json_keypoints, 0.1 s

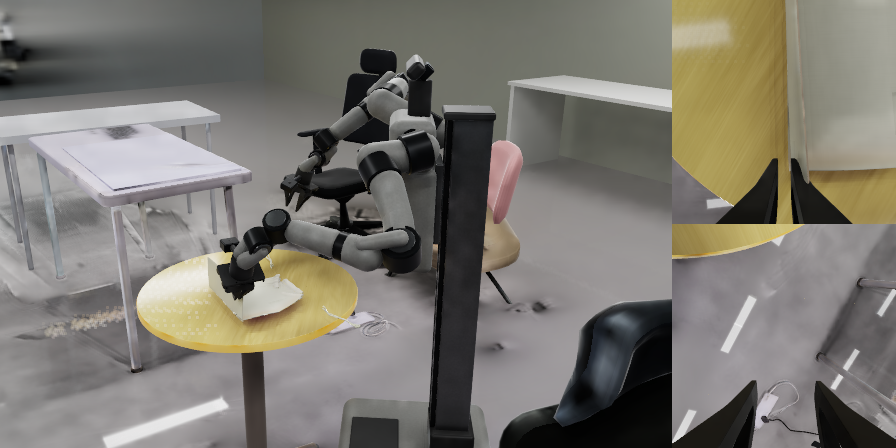R 418 -341 120, 35 0 -94, 88 -35 33, 36. L 464 273 93, 25 -39 -88, -85 -52 -1, 8. Base. Camera 90 1714 815, 8 -94 -34, -100 -9 0
{"right": {"points": [376.2, -341.0, 232.8, 393.8, -331.1, 111.3, 442.8, -350.5, 129.7]}, "left": {"points": [433.7, 319.8, 198.8, 452.1, 265.3, 92.6, 475.7, 279.9, 92.9]}, "base": [0.0, 0.0, 0.000]}

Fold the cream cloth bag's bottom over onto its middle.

{"right": {"points": [376.1, -341.0, 232.8, 393.6, -331.1, 111.2, 443.1, -350.7, 129.8]}, "left": {"points": [433.6, 318.6, 199.7, 453.5, 265.0, 93.5, 474.2, 277.6, 93.8]}}
